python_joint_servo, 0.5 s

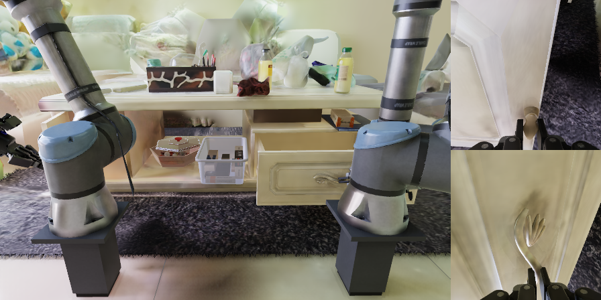R joints -123 -115 -151 -149 210 -123, 223 -376 110, 71 57 -41, -50 0 -86, 9. L joints -10 -112 -114 -91 70 162, 276 622 150, 21 -74 -64, -96 -27 1, 17. Camera -570 -3 493, 94 1 -33, 0 -100 -1
right.servo_j([-2.138, -1.999, -2.641, -2.599, 3.669, -2.143])
right.gripper.move(0.009)
left.servo_j([-0.175, -1.962, -1.982, -1.592, 1.230, 2.828])
left.gripper.move(0.017)

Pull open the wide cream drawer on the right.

right.servo_j([-2.212, -2.043, -2.633, -2.671, 3.629, -2.269])
right.gripper.move(0.000)
left.servo_j([-0.191, -2.005, -1.909, -1.629, 1.264, 2.865])
left.gripper.move(0.000)
